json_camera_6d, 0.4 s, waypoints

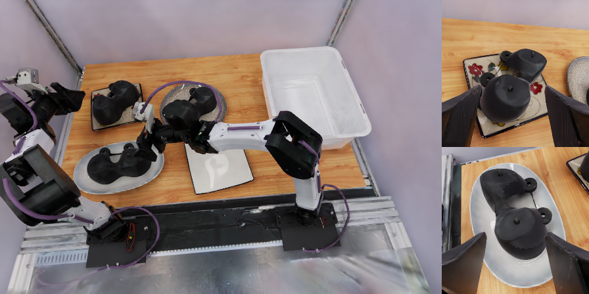R -253 -8 772, -96 9 25, 7 -82 56, 69. L -487 -174 813, 16 -79 59, 96 -2 -30, 69. Camera 847, -1 -47 -88
{"right": {"position": [-0.253, -0.008, 0.772], "rotation": [-0.261, -0.558, -0.788, 0.070, -0.825, 0.561], "gripper": 0.069}, "left": {"position": [-0.487, -0.174, 0.813], "rotation": [-0.247, -0.610, -0.753, 0.955, -0.022, -0.295], "gripper": 0.069}}

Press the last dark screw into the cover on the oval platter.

{"right": {"position": [-0.225, -0.022, 0.745], "rotation": [-0.246, -0.548, -0.800, 0.052, -0.831, 0.553], "gripper": 0.070}, "left": {"position": [-0.487, -0.175, 0.813], "rotation": [-0.246, -0.610, -0.753, 0.955, -0.021, -0.295], "gripper": 0.069}}
